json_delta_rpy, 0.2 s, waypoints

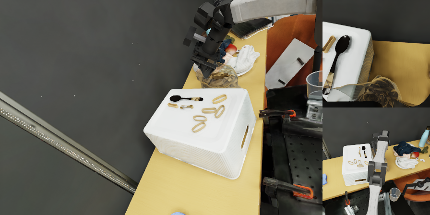R 547 -145 206, 69 16 -71, 23 -97 1, 63. Camera 218 352 582, 69 -43 -58, -72 -51 -48

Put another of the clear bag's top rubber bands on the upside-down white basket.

{"arm": {"position": {"x": 4.1, "y": 0.1, "z": -30.7}, "rotation": {"roll": 0.8, "pitch": 2.3, "yaw": 0.0}}}
